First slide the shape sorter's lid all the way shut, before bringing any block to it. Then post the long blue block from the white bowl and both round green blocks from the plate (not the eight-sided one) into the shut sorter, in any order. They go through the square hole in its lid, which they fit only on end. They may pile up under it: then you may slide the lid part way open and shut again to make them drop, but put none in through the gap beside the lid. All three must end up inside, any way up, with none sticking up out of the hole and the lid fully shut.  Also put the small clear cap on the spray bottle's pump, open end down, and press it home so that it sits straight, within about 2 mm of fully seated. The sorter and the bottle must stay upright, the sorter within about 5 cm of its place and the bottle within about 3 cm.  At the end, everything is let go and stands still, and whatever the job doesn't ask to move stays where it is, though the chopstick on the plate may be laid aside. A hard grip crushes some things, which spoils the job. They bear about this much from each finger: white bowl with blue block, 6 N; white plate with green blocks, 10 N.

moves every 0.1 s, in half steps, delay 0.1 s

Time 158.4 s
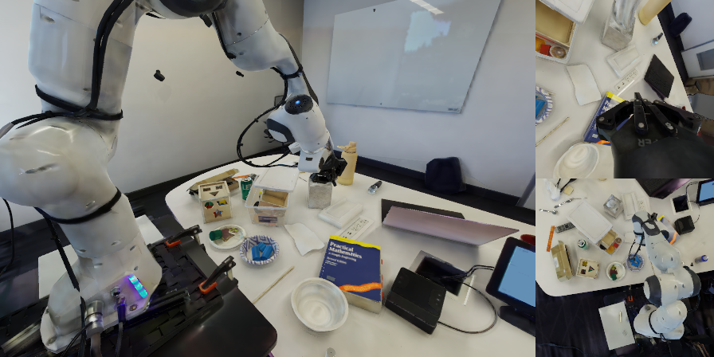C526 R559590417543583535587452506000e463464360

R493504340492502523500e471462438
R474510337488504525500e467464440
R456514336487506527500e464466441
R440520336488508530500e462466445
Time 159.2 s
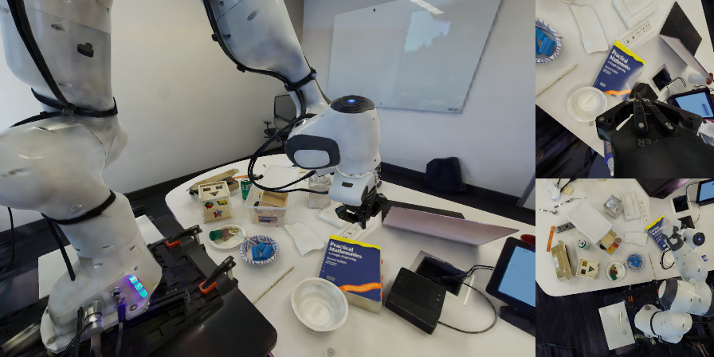C526 R562595367529593522595469507000e460459345

R390518365483514534500e455472461
R388516376482514531500e457474467
R390514386483514530500e457476471
R392510399485514526500e459478475
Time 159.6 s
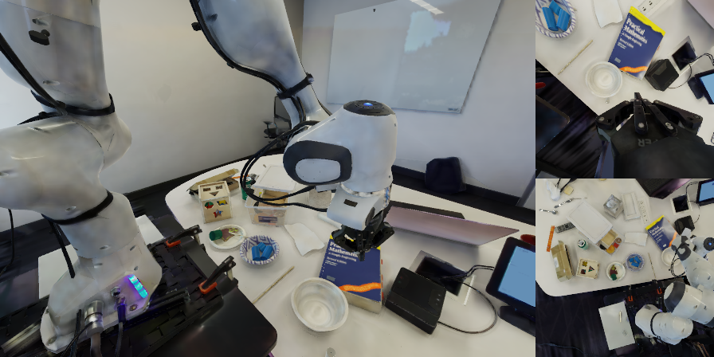C526 R552599344517598512599483502000e457457339

R397508413486512524500e460480478
R404504426487510523500e462480481
R413502442489510519500e465482485
R427498459491508516500e467484489
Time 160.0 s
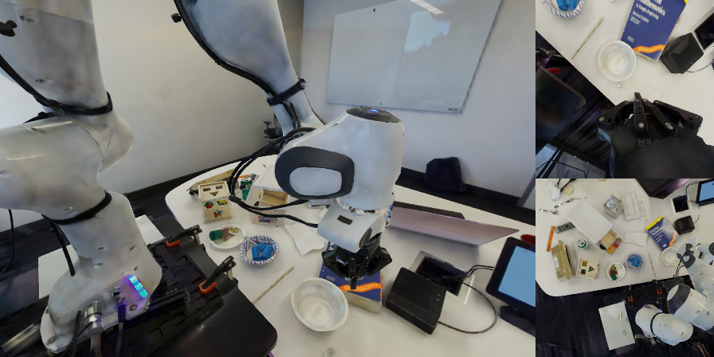C526 R542601327507600504600493497000e455456335

R439496478493506512500e472486493
R449496492496504511500e475488495
R458496502497502510500
R461496504498502508500
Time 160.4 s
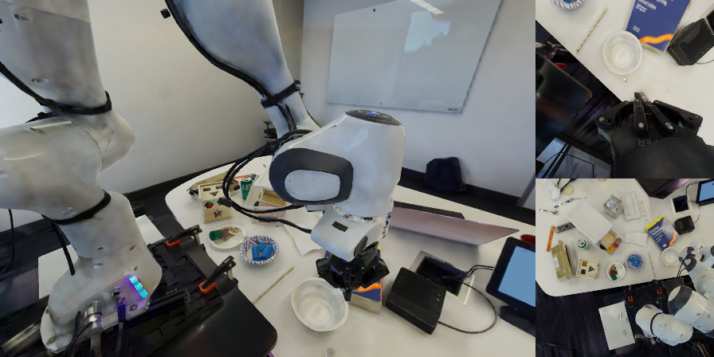C526 R537601322503600501600497495000e453455334

R463494505498502508500
R463494505498502508500
R464494503498502508500
R470494504
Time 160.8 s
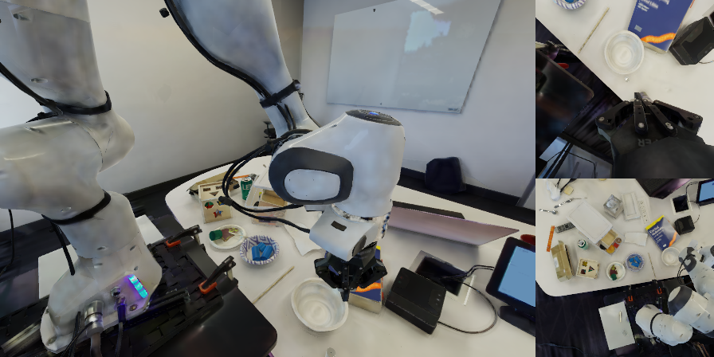C526 R535602321502600501600499494000e452455334

R481494505
R489496503
R496500503
hold
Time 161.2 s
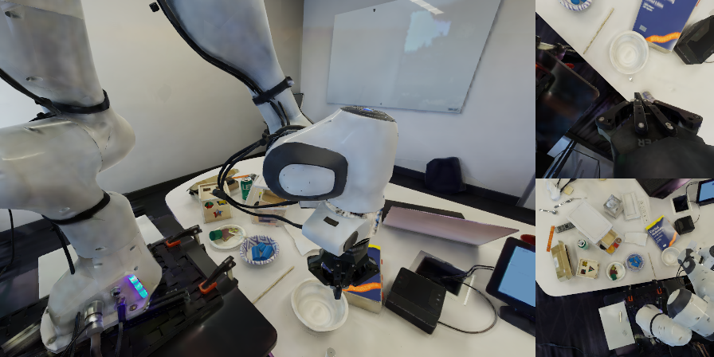C526 R532600322500600500600500494000e450454334

R503504499
R504504500
R504504500
R504504500
R504504500
R504504500
R504504500
R504504500
R504504500
R505504498
R505502498
R505502498
R504500500
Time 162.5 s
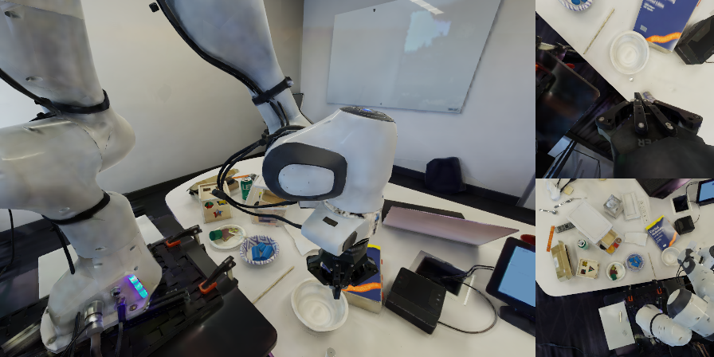C526 R532601322499600500600501494000e450453334

hold
hold
hold
hold
R501532498500502500540
